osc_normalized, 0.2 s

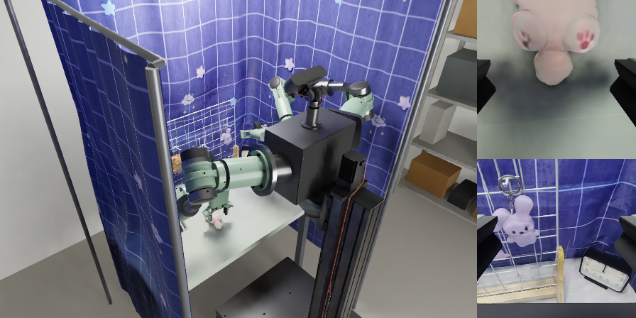R 478 -194 374, 93 -17 -33, -18 -98 1, 75. L 343 118 64, 14 -2 -99, -16 -99 -1, 74. Camera -684 852 1265, 63 -53 -56, -65 -76 0

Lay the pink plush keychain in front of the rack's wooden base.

[0.000, 0.000, 0.000, 0.000, 0.000, 0.000, -1.00, -0.009, 0.002, -0.043, 0.000, 0.000, 0.000, -1.00]
